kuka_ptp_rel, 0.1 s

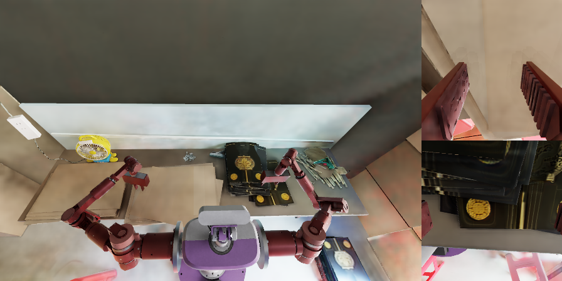R joints 157 -40 -126 -107 85 127 45, 385 -387 160, 2 3 -100, 5 -100 -3, 92. L joints 26 30 -26 -103 -83 104 -28, 390 520 93, -17 4 -99, -22 -98 0, 39. Camera -93 57 1224, 63 -4 -78, -2 -100 3

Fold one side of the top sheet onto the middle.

L: PTP_REL {A1 0.08, A2 -0.14, A3 0.00, A4 0.09, A5 0.05, A6 -0.11, A7 0.24}
L: GRIP(38.8)
